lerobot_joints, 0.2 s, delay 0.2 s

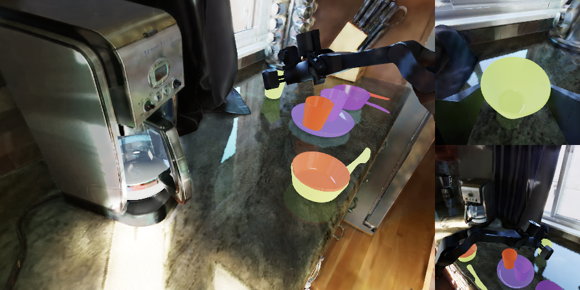R joints -22 131 106 -5 0 0, 603 -239 68, 80 -32 -50, -37 -93 0, 70. Camera 188 545 427, 52 -60 -60, -75 -66 2
{"j1.pos": -21.6, "j2.pos": 131.5, "j3.pos": 105.8, "j4.pos": -4.6, "j5.pos": 0.3, "j6.pos": 0.1, "grip.pos": 81}

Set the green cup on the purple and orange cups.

{"j1.pos": -21.6, "j2.pos": 130.6, "j3.pos": 107.8, "j4.pos": -7.3, "j5.pos": 0.3, "j6.pos": 0.1, "grip.pos": 34}
